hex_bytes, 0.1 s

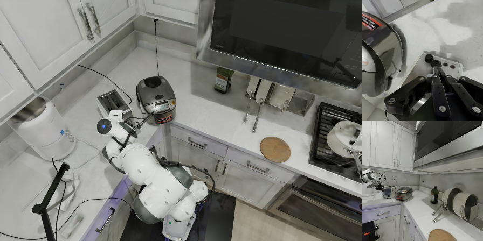R -324 1040 765, 4 82 57, -74 41 -53, 0. Camera 1194, 0 78 62, 100 0 0

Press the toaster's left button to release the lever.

7DA88A83B7FF7BD7F8FFF
